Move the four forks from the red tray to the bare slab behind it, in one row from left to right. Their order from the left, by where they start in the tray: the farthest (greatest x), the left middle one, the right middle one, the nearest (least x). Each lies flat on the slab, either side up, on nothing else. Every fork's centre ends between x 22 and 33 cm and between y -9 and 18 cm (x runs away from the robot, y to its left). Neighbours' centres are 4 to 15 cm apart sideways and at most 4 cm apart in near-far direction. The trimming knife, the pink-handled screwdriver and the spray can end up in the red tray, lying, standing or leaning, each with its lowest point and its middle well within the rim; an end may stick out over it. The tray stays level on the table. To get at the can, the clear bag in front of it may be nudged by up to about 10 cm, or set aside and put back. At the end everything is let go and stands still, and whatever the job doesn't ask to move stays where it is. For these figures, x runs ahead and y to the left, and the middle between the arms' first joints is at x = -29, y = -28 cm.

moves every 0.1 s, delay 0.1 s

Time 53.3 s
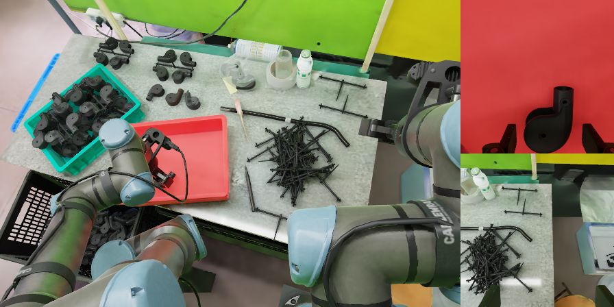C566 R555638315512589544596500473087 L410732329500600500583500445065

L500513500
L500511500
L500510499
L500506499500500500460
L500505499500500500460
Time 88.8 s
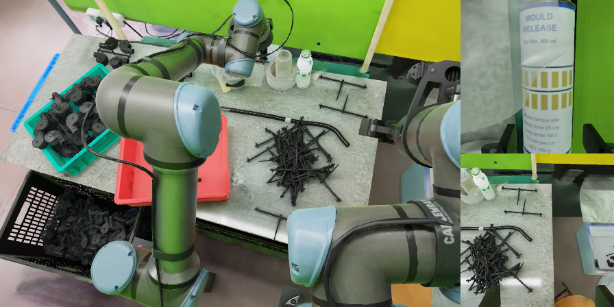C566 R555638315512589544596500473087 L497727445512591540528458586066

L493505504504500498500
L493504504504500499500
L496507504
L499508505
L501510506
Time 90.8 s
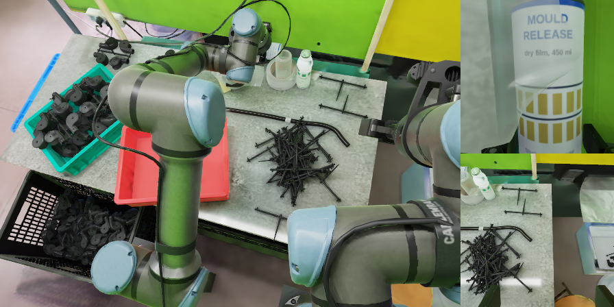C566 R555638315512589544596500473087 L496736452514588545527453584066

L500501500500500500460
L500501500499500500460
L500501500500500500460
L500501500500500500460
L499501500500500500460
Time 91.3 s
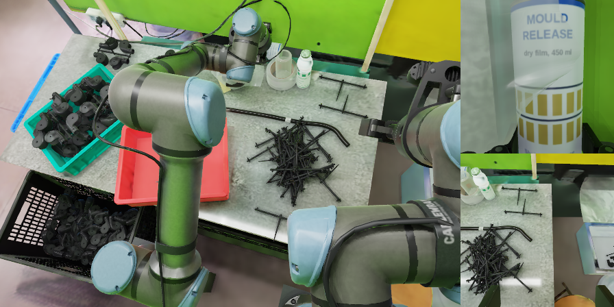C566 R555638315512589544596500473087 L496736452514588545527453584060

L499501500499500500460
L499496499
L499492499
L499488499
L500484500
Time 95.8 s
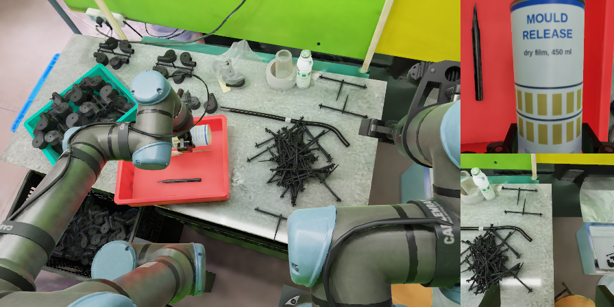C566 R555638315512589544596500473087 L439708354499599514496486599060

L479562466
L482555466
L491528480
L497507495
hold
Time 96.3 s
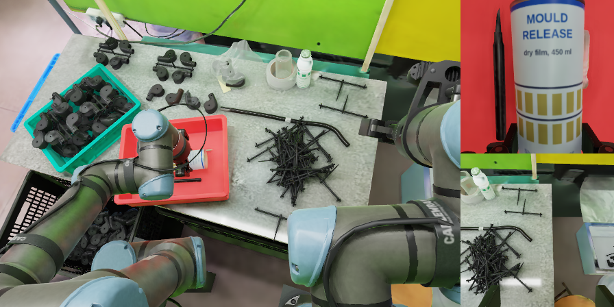C566 R555638315512589544596500473087 L433727343499599514496486599060

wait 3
L500503500
L500507500
L500509500
L500508500
L500505500
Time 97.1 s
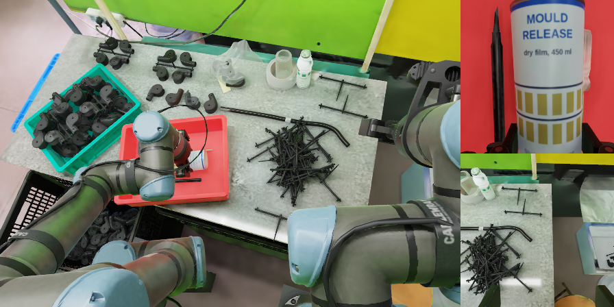C566 R555638315512589544596500473087 L433729343499599514496486599060

L500504499
L500502499500500500514
L500502499500500500514
L500501500500500500514
L500501500500500500509
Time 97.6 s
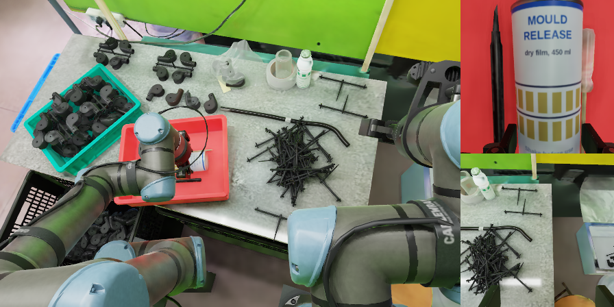C566 R555638315512589544596500473087 L433730343499599514496486599069

hold
hold
L500494499
L500488498
L500483498
L500483499
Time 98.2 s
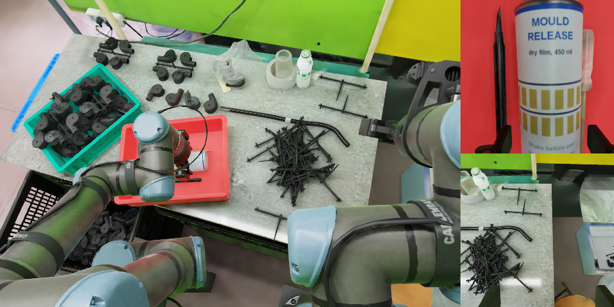C566 R555638315512589544596500473087 L433728342499599514496486599074

L500489500
L500495500
hold
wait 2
L500494502
L500478505
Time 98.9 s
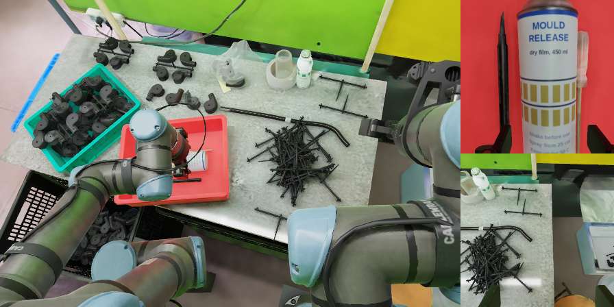C566 R555638315512589544596500473087 L433724342499599514496486599074

L500456508
L500438506
L500432500
L501438494
L501457494
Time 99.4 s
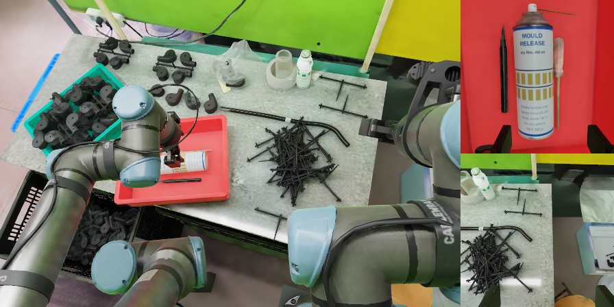C566 R555638315512589544596500473087 L433702343499599514496486599074

L501480497
L500495499
hold
hold
hold
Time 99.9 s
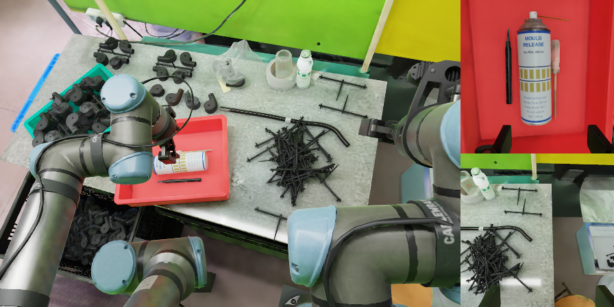C566 R555638315512589544596500473087 L433694342499599514496486599074

hold
hold
hold
hold
hold
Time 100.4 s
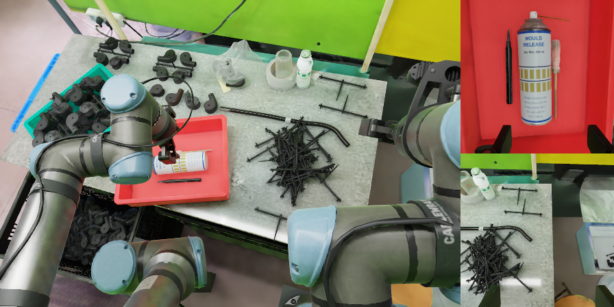C566 R555638315512589544596500473087 L433694342499599514496486599074

hold
hold
hold
hold
hold
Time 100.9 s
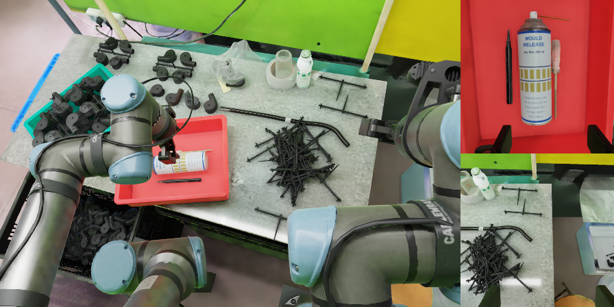C566 R555638315512589544596500473087 L433694342499599514496486599074

done
